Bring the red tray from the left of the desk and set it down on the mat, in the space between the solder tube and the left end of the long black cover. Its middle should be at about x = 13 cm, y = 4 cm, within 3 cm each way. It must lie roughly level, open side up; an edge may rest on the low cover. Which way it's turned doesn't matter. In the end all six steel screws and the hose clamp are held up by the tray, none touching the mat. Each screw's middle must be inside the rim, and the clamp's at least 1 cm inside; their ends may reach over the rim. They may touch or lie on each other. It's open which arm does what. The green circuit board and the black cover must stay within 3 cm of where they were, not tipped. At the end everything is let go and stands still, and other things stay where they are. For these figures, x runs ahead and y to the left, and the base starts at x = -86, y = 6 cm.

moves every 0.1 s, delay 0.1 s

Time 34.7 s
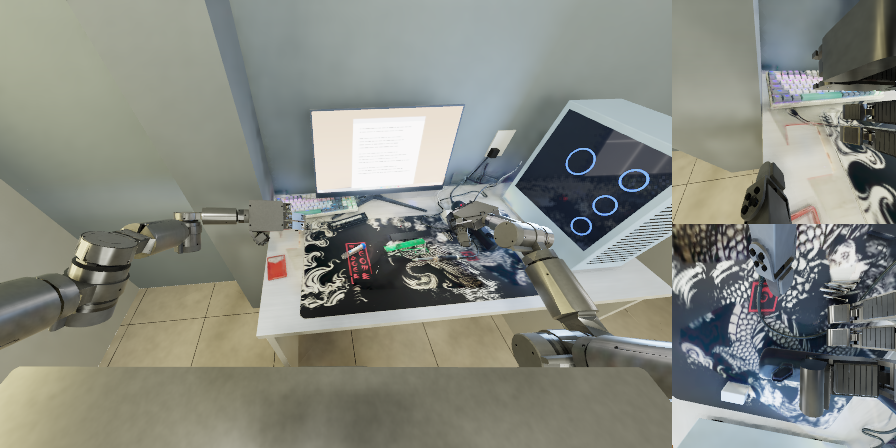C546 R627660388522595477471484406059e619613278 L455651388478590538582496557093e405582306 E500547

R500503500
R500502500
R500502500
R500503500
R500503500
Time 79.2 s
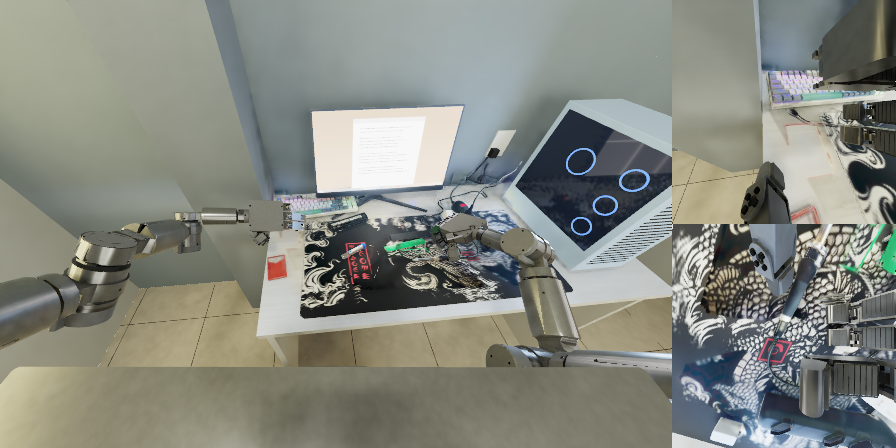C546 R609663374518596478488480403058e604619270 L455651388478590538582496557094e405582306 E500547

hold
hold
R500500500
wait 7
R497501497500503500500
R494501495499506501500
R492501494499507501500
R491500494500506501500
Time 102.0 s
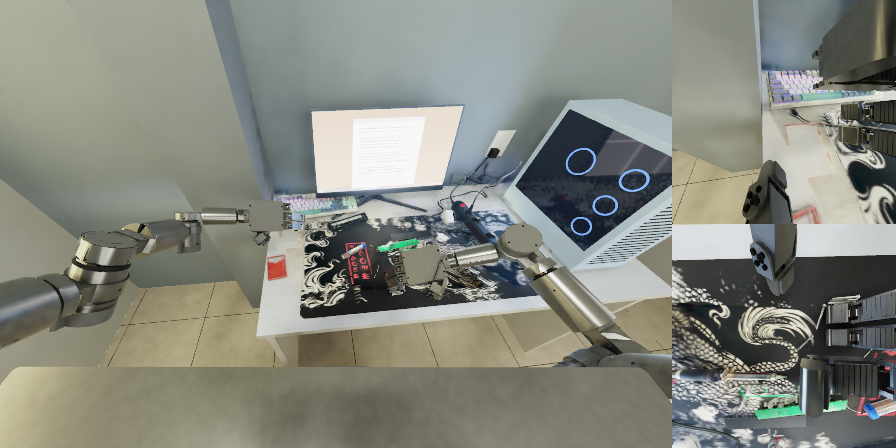C546 R568663338527596508583481447058e630614273 L455651388478590538582496557088e405582306 E500547

R501502494
R502502494
R502502494
R501501494
R501500495
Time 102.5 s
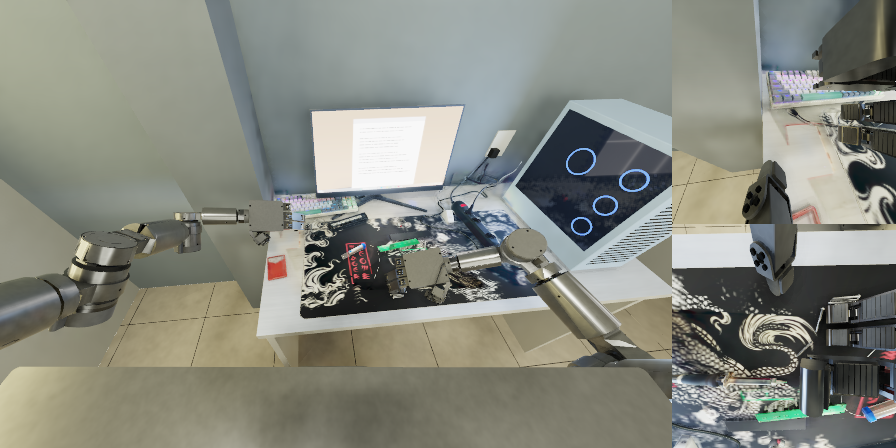C546 R568663336527596508583481447058e631615271 L455651388478590538582496557088e405582306 E500547

R501501496
R501503497500501500500
R501503497
R501501496499502500500
R501500496
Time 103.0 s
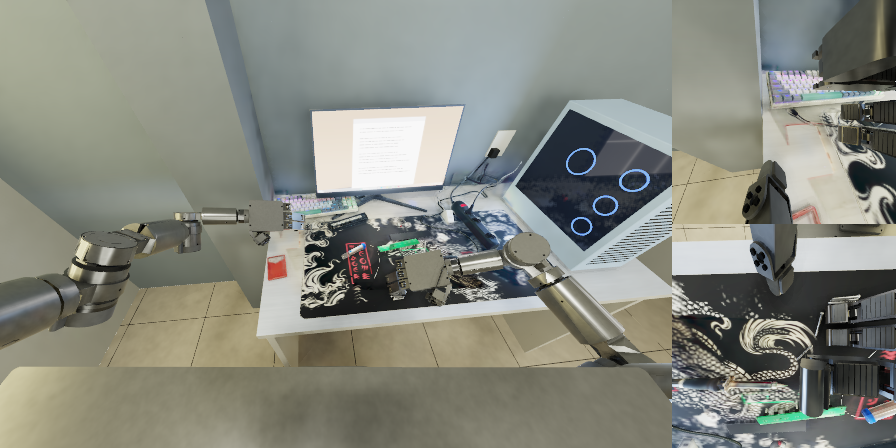C546 R568663334527596507582481446058e632616268 L455651388478590538582496557088e405582306 E500547

R501501497
R501501497500501500500
R501501497
R501501497
R501501497500501499500
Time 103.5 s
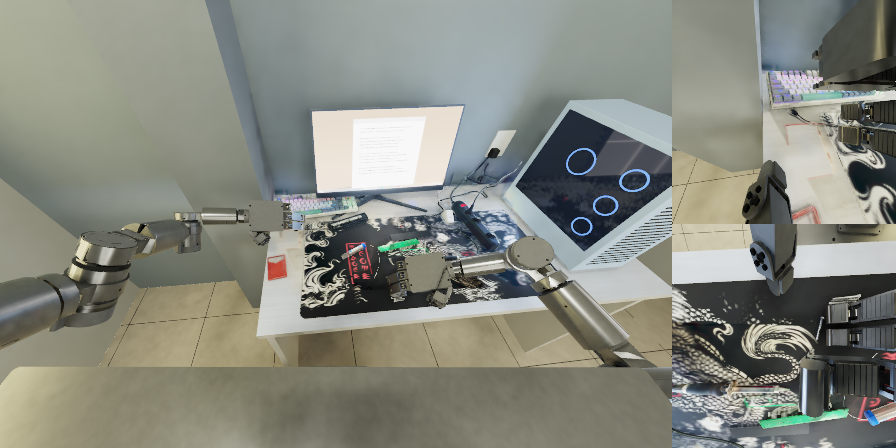C546 R569663333527596507581482445058e632617266 L455651388478590538582496557088e405582306 E500547

R501501497
R500501497500502500500
R500500496
R501500497
R501501499
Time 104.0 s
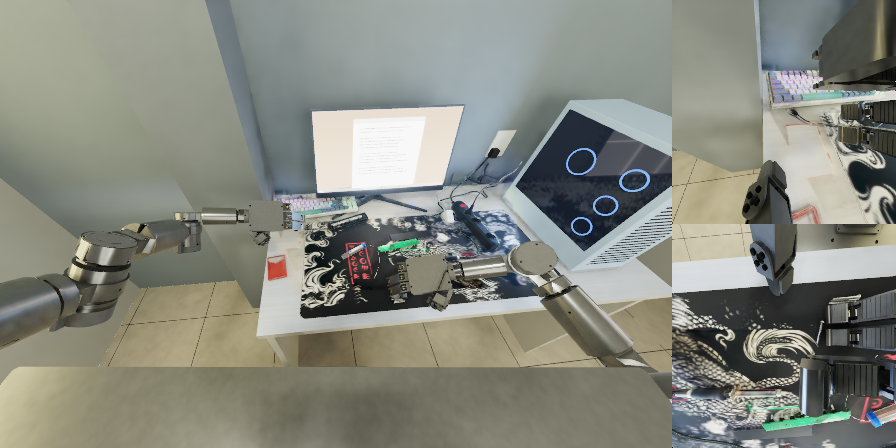C546 R569663331527596506580481443058e633618264 L455651388478590538582496557088e405582306 E500547

hold
hold
hold
R500500500
hold
R500500500
R500499501
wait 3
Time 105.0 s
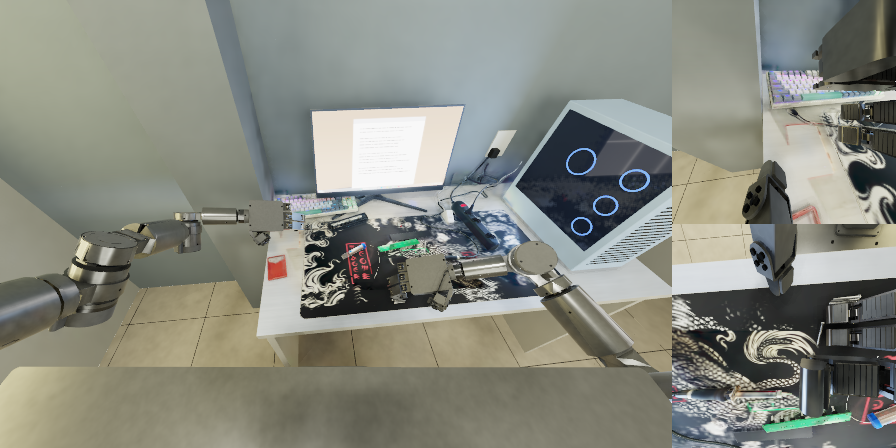C546 R569663331527596506580481443059e633617265 L455651388478590538582496557088e405582306 E500547

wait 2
R500497504
R499493509
R500490513
R501487517
R500492511
R500497503
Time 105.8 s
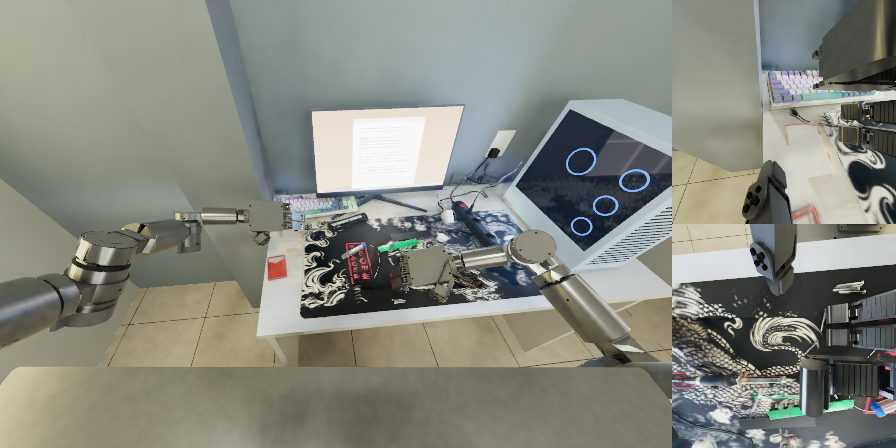C546 R571659337529596506579479443059e633615269 L455651388478590538582496557088e405582306 E500547

hold
hold
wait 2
R503501499501500500500
R506501499502500500500
R508501498503501500500
